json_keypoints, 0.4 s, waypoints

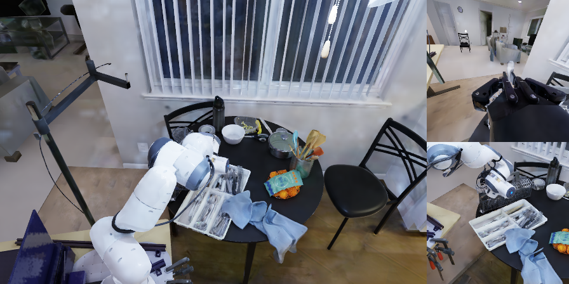R 609 -158 293, 52 82 -23, 85 -52 7, 16. Camera -482 -216 1399, 72 -12 -68, -17 -99 0
{"arm": {"points": [547.0, -256.9, 320.6, 593.7, -148.6, 292.2, 624.7, -167.4, 294.6]}}

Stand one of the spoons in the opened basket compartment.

{"arm": {"points": [547.1, -250.2, 323.6, 605.9, -147.1, 303.4, 622.4, -158.4, 303.4]}}
